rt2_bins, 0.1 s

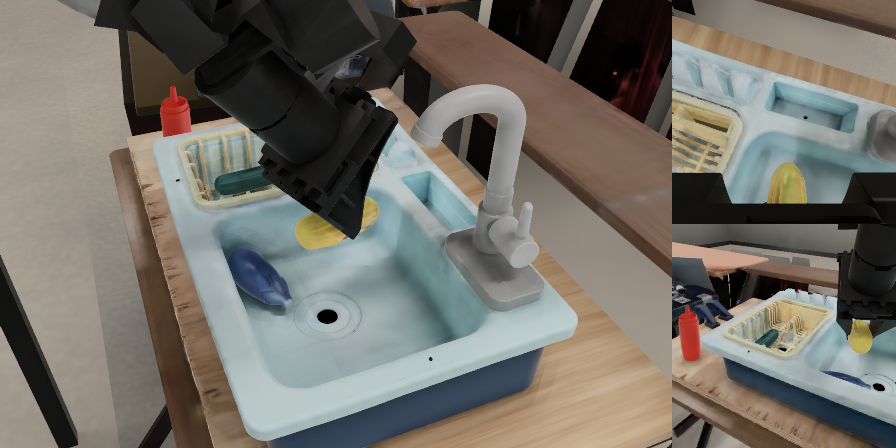R 409 -110 90, 61 14 -78, 30 -95 7, 27. Camera 240 -541 460, 28 72 -63, 93 -37 -1

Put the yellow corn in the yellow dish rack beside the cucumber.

0 123 138 132 127 128 116 255
